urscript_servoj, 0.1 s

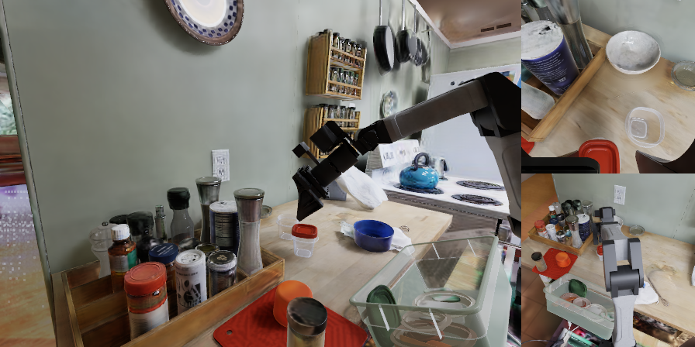R joints 33 113 88 -19 0 0, 435 278 113, 60 39 -70, 54 -84 0, 74. Camera 60 764 336, 74 -65 -19, -66 -75 1
servoj([0.5689, 1.9792, 1.5337, -0.3230, 0.0007, -0.0025])
rq_move(0)

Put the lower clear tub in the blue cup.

servoj([0.4859, 2.1135, 1.7334, -0.3811, 0.0134, 0.0064])
rq_move(2)
